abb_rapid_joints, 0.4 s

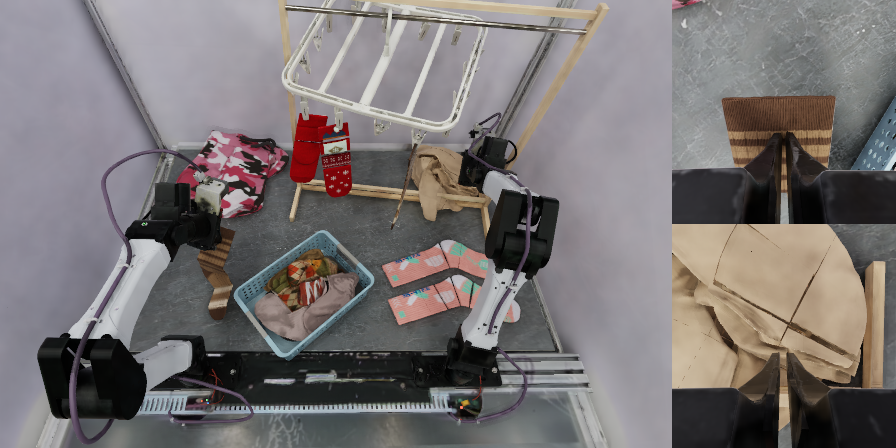R joints -13 117 84 -5 -7 -5, 540 -409 99, 80 -5 -60, -7 -100 -2, 5. L joints -1 62 50 -37 12 14, 281 269 155, 63 -23 -74, -35 -94 0, 2. Camera -193 1 891, 57 -2 -82, -1 -100 2
T_ROB_R: MoveAbsJ [-13.4,116.6,84.3,-4.8,-7.0,-4.9], vmax, fine, tool0;
T_ROB_R: g_MoveTo 4.8;
T_ROB_L: MoveAbsJ [-1.1,62.4,50.3,-37.1,12.1,14.4], vmax, fine, tool0;
T_ROB_L: g_MoveTo 2.0;

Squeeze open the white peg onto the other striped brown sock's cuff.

T_ROB_R: MoveAbsJ [-15.1,99.4,66.6,7.1,-15.6,-7.4], vmax, fine, tool0;
T_ROB_R: g_MoveTo 17.8;
T_ROB_L: MoveAbsJ [0.2,56.5,53.6,-35.5,20.4,14.4], vmax, fine, tool0;
T_ROB_L: g_MoveTo 0.0;
